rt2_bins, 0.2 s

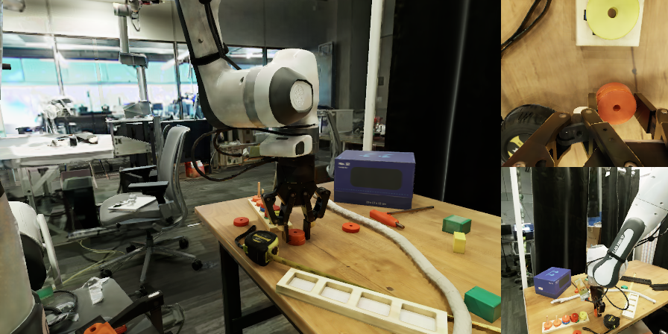R 477 59 16, 0 0 -100, 90 -44 0, 36. Camera 53 -316 276, 63 75 -21, 76 -65 -3

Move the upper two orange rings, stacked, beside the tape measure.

0 128 128 127 128 128 128 255
